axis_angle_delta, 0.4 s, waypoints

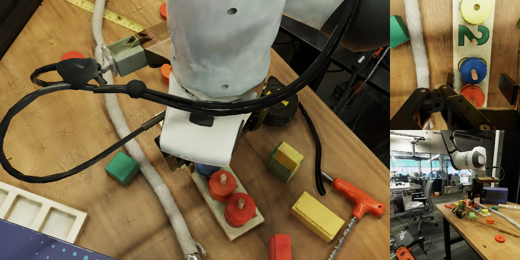R 583 73 51, -2 -2 -100, -94 34 1, 56. Camera 777 203 560, -36 -29 -88, -66 75 2

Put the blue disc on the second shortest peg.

position: 0.1 -0.3 -2.0; rotation: 0.63 -0.41 0.66 1.8; gripper: 5.5
